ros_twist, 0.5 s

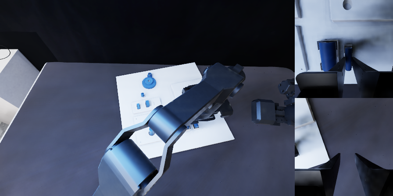R 320 -275 117, 34 -3 -94, -8 -100 0, 29. L 340 -69 39, 8 2 -100, 25 -97 0, 11. Camera 118 70 538, 52 6 -85, 5 -100 -4

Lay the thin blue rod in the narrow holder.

right_twist: {linear: {x: 0.000, y: 0.000, z: 0.000}, angular: {x: 0.00, y: 0.00, z: 0.00}}
right_gripper: {position: 0.029}
left_twist: {linear: {x: 0.001, y: -0.001, z: -0.005}, angular: {x: 0.00, y: 0.00, z: 0.00}}
left_gripper: {position: 0.005}
